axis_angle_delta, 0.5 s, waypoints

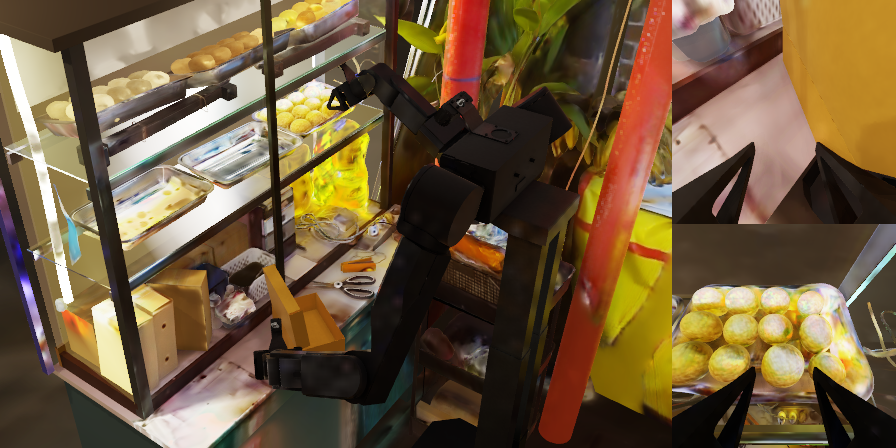R 643 -363 386, 76 -1 -65, -1 -100 0, 66. L 396 224 -13, 53 -56 -64, -73 -69 1, 69. Camera -543 1277 1355, 49 -67 -56, -81 -59 0

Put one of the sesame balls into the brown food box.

right position: 2.3 0.0 -2.7; rotation: 0.02 1.00 0.01 11.4; gripper: 6.8
left gripper: 7.0
